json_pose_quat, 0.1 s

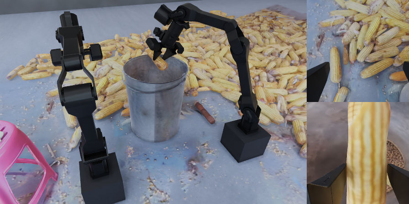R 337 -27 371, 29 36 -89, 23 -93 -30, 42. L 357 323 406, 76 -1 -65, -1 -100 1, 86. Camera -523 302 761, 78 -27 -57, -34 -94 -1
{"right": {"position": [0.337, -0.027, 0.371], "rotation": [0.172, -0.967, -0.088, -0.165], "gripper": 0.042}, "left": {"position": [0.357, 0.323, 0.406], "rotation": [0.008, 0.908, -0.001, 0.418], "gripper": 0.086}}

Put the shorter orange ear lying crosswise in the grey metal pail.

{"right": {"position": [0.321, -0.009, 0.363], "rotation": [0.167, -0.965, -0.137, -0.151], "gripper": 0.000}}
